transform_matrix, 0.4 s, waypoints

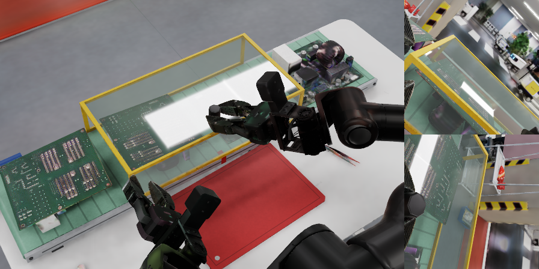R 588 51 160, 84 39 -38, 42 -91 0, 28. L 505 274 148, 97 -13 -22, -25 -70 -67, 42. Camera -175 512 1128, 57 -32 -76, -49 -87 0
right matrix: 0.341 0.421 0.840 0.588 0.163 -0.907 0.389 0.051 0.926 0.005 -0.378 0.160; gripper: 0.028
left matrix: 0.069 -0.249 0.966 0.505 -0.705 -0.698 -0.129 0.274 0.706 -0.672 -0.224 0.148; gripper: 0.042

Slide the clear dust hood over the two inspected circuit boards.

right matrix: 0.341 0.421 0.840 0.590 0.163 -0.907 0.389 0.017 0.926 0.005 -0.378 0.161; gripper: 0.018
left matrix: 0.009 -0.189 0.982 0.501 -0.839 -0.536 -0.095 0.329 0.545 -0.822 -0.164 0.133; gripper: 0.038
